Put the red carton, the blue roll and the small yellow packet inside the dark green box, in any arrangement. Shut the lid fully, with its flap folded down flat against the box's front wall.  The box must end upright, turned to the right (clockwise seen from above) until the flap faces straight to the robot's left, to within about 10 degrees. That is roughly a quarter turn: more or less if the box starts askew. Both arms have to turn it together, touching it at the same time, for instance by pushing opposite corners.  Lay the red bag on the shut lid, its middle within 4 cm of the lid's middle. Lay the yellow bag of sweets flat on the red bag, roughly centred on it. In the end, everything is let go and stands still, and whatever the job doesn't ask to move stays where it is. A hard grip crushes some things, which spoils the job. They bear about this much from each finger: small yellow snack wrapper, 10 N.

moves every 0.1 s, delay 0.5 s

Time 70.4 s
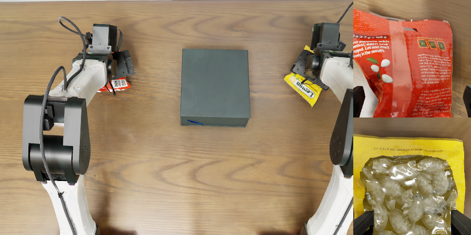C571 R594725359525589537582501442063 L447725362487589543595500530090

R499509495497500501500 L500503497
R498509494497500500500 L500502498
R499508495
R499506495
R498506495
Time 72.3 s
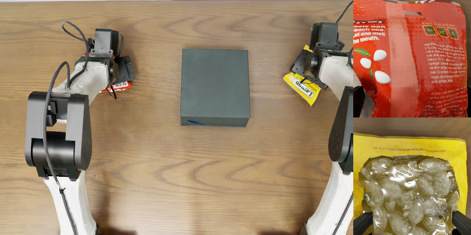C571 R594727359525589537582501442062 L446729360486591540595501531088

R499506495498500500494 L500500500500500500495
R499506494497500500494 L500500500500500500495
R499506494497500500494 L500500500500500500507
R499506495498500500494
R499506495498500500494
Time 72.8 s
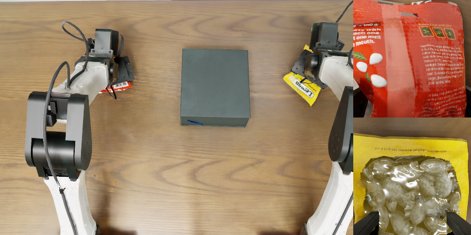C571 R594727360525589537582501442052 L446729360486590540595501531082

R499506494497500500494
R499506494497500500494
R499506495498500500494
R498506495498500501494
R498506494498500501494
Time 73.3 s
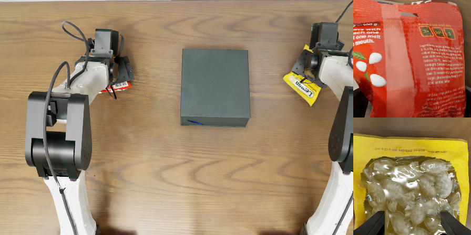C571 R594727360525589537582501442043 L446729360486590540595501531081

R498506494497500500494
R499506494497500500494
R499506495498500500495
R499506495498500500495
R498491494497500500507 L500485500
